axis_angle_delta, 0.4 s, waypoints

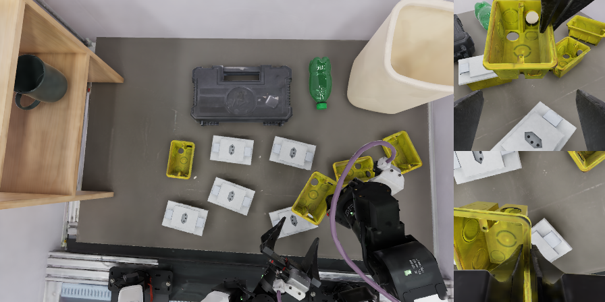R 283 -217 194, 47 1 -88, -42 -88 -23, 7. L 197 -139 182, 87 -49 4, -49 -87 0, 88. Camera 314 -1 861, 11 6 -99, 4 -100 -6

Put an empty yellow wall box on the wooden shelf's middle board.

right position: -1.2 0.1 -0.6; rotation: -0.71 0.17 -0.68 3.1; gripper: 0.0
left position: 0.0 0.0 0.0; rotation: 0.50 0.86 -0.10 0.1
